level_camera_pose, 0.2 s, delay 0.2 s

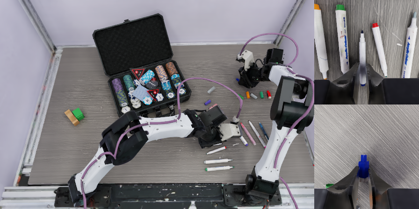R 355 919 652, -47 71 53, 70 -7 71, 16. L 185 933 358, 53 85 3, 7 -1 -100, 8. Camera 951, -3 86 50, 100 3 0
R589730413453571553570493571016 L546733340553585503507499400008

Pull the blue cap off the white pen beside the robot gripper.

R587733410450571550570499572000 L550733339557582505508501400000
